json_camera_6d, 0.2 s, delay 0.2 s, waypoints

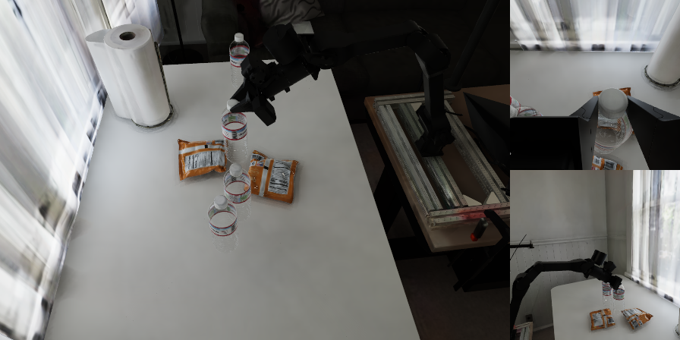R -49 -154 894, -83 42 36, -13 -78 62, 23. Camera 848, 0 -62 -78
{"arm": {"position": [-0.049, -0.154, 0.894], "rotation": [-0.545, -0.464, -0.699, -0.127, -0.778, 0.616], "gripper": 0.023}}

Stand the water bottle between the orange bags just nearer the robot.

{"arm": {"position": [-0.022, -0.301, 1.036], "rotation": [-0.534, -0.618, -0.577, 0.229, -0.763, 0.605], "gripper": 0.008}}
